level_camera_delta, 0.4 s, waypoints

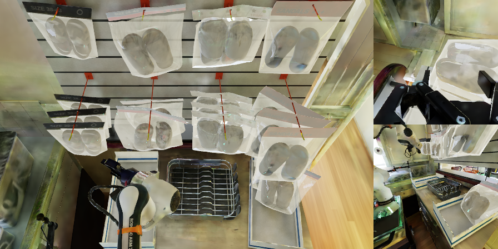R -306 981 516, -81 29 51, -28 -95 10, 70. Camera 1504, 0 80 59, 100 0 0

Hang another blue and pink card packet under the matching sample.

R524546477487494484499
